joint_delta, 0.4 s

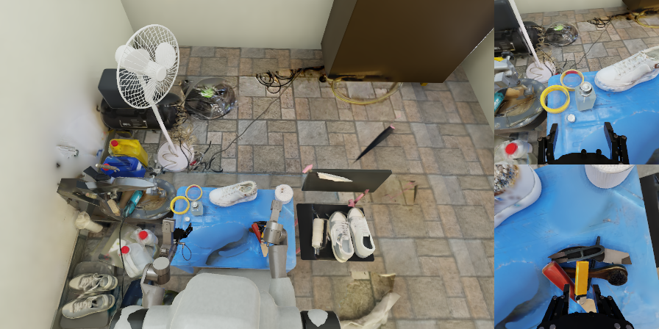R joints -4 -7 -5 -97 48 68 -54, 367 -154 97, 25 4 -97, -26 -96 -11, 34. L joints 36 13 2 -120 -10 29 1, 366 240 194, 81 -11 -58, -12 -99 1, 70. Camera 70 -48 1410, 45 -1 -89, 1 -100 1

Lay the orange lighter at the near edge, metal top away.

R540487496537602491357499
